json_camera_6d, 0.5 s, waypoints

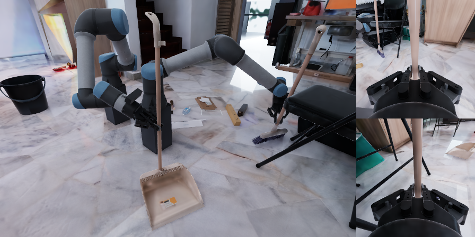R 613 14 1123, -23 91 -35, -95 -12 29, 18. L -88 30 785, 84 54 1, -32 51 -80, 16. Camera 770, 0 -87 -49
{"right": {"position": [0.613, 0.014, 1.123], "rotation": [-0.220, -0.400, -0.889, -0.949, -0.124, 0.291], "gripper": 0.018}, "left": {"position": [-0.088, 0.030, 0.785], "rotation": [0.437, -0.668, -0.603, -0.320, 0.511, -0.798], "gripper": 0.016}}

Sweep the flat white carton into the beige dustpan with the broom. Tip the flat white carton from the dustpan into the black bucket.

{"right": {"position": [0.616, -0.063, 1.149], "rotation": [-0.220, -0.399, -0.890, -0.949, -0.124, 0.290], "gripper": 0.000}, "left": {"position": [-0.088, -0.012, 0.761], "rotation": [0.437, -0.672, -0.599, -0.316, 0.508, -0.801], "gripper": 0.000}}
